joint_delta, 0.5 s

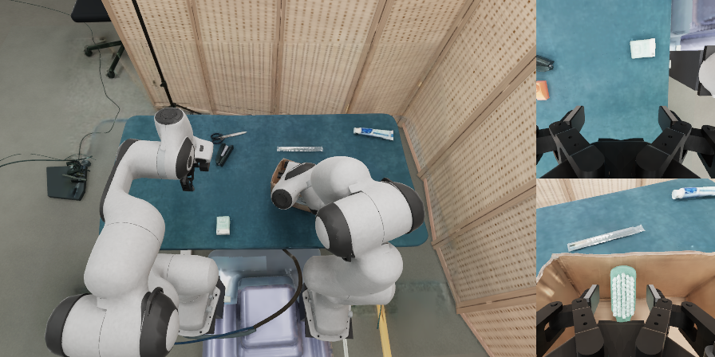R joints -10 -3 28 -153 -109 154 95, 452 -134 136, 67 -24 -71, -33 -95 1, 55. L joints 0 -42 -1 -153 0 112 45, 330 245 315, 1 2 -100, -100 3 -1, 85. Camera -168 -12 1241, 48 0 -88, 3 -100 2

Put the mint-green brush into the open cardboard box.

R516325482442756584258499
